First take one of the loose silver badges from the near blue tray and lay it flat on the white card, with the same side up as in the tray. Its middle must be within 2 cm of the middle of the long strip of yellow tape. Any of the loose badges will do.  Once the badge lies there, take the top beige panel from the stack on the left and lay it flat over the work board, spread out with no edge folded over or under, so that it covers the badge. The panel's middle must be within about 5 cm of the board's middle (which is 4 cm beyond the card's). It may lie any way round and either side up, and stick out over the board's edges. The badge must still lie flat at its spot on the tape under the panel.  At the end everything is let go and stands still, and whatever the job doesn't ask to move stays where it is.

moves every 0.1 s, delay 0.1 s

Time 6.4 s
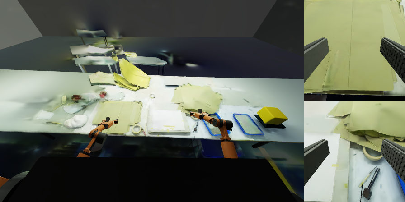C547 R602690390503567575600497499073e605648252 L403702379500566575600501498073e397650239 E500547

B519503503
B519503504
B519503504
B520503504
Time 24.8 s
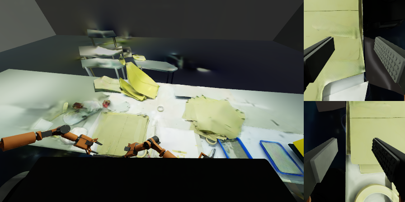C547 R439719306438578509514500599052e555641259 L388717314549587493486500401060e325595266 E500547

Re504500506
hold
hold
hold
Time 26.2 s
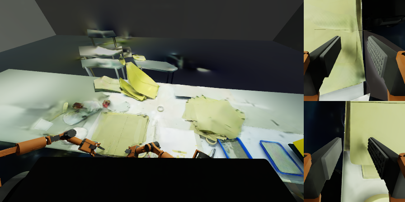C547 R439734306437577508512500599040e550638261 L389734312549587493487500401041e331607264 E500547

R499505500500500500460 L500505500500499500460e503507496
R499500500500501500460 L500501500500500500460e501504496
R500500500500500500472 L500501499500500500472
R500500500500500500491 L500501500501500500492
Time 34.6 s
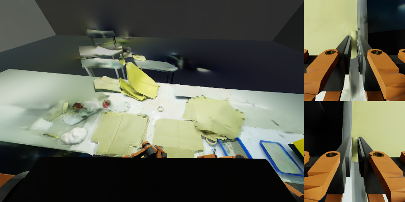C547 R581730290438578509512499599008e659624225 L530730298549587495488501401008e429647254 E500547

hold
hold
R500500500499500500524 L500500500500500500524
R500500500499500500524 L500500500500500500524
R500499500500499500521 L500500500500500500521
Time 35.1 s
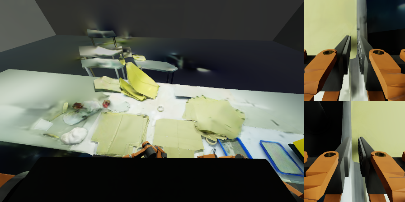C547 R581730291438578509513499599027e659624225 L530730297549587494487501401027e429647254 E500547

R501500499500499500505 L500500501500499500505
hold
hold
hold
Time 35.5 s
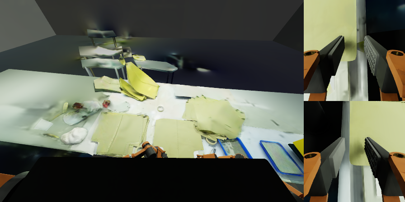C547 R580730291438578509512499599031e659624225 L530730297549587494487501401031e429647254 E500547

R500493500 L500493500
R500486500 L500486500
R503474497 L497474498
R506464495 L493464496
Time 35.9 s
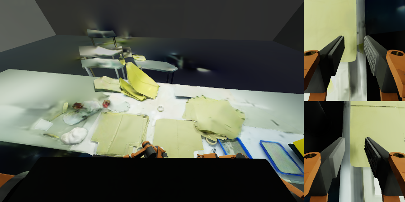C547 R580723291437577509512499599031e662620224 L531723297550587494487501401031e428648253 E500547

R512464489 L487464491
R517467484 L481468487
R515477485 L483478489
R512486489 L487487492
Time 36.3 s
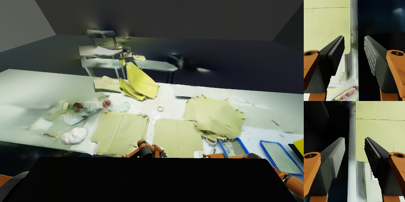C547 R586710286438578509512499599031e669611220 L525710293550587494487501401031e425649249 E500547

R506494494 L493495496
R502499498 L498499499
hold
hold
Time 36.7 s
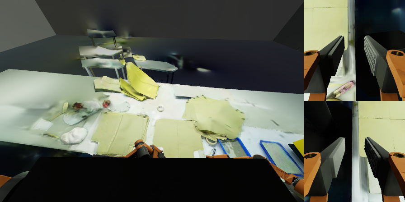C547 R587708284438578508512499599031e671608218 L523708292550587494487501401031e423650248 E500547

hold
hold
hold
hold
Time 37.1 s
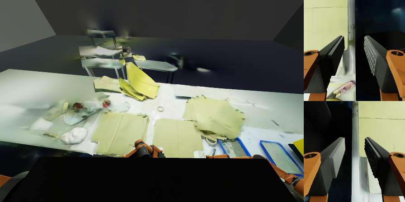C547 R587708284438578508512499599031e671608218 L523708292550587494487501401031e423650248 E500547

hold
hold
hold
hold
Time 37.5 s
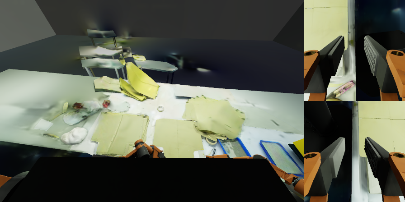C547 R587708284438578508512499599031e671608218 L523708292550587494487501401031e423650248 E500547

hold
hold
hold
hold
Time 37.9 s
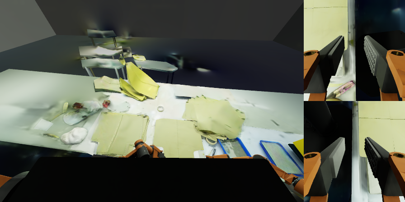C547 R587708284438578508512499599031e671608218 L523708292550587494487501401031e423650248 E500547

done
